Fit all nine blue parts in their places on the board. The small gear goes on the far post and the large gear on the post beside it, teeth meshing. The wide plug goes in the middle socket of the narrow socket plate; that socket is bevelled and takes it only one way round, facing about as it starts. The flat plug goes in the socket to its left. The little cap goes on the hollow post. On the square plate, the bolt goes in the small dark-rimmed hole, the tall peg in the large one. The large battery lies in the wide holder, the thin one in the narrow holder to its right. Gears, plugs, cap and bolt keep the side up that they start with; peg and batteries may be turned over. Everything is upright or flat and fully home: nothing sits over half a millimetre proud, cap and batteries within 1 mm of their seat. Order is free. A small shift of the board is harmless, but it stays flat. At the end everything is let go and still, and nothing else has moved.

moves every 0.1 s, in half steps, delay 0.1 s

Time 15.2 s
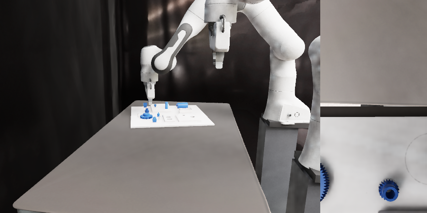C513 R482580593501600500490500599031e574458572 L539519446499600502511498599079e653433431

R504498515
R503498510
R503498510
R503498510
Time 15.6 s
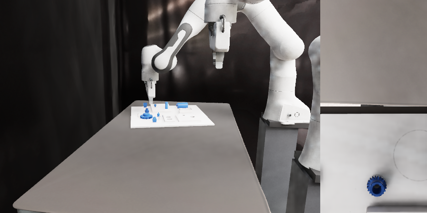C513 R483579596501600500490500599031e574458573 L539519446499600502511498599079e653433431

R503500510
R501500504
hold
hold
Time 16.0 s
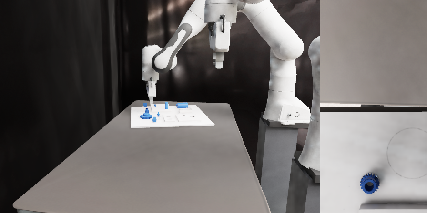C513 R483579598501600500490500599031e575458574 L539519446499600502511498599079e653433431

hold
R488512497
R478522495
R479522496
